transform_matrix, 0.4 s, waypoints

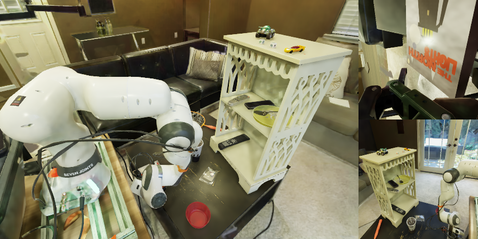R 185 181 11, -6 83 -55, 4 -55 -84, 85. Camera 83 -496 912, 41 70 -59, 86 -51 -2
matrix: 0.998 0.036 -0.058 0.185 0.069 -0.548 0.834 0.181 -0.002 -0.836 -0.549 0.011; gripper: 0.085

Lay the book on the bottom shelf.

matrix: 1.000 0.001 -0.005 0.190 0.005 -0.547 0.837 0.191 -0.002 -0.837 -0.547 0.014
